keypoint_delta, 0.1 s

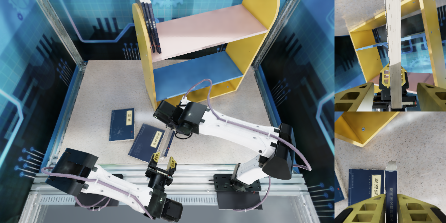R 37 660 325, -6 88 46, 92 23 -31, 9. L -13 678 188, 25 24 94, -92 -25 31, 44. Camera 849, 0 86 50, 100 1 0

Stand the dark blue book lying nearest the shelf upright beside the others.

R506455498511486522494483529 L494499487484498505514506495
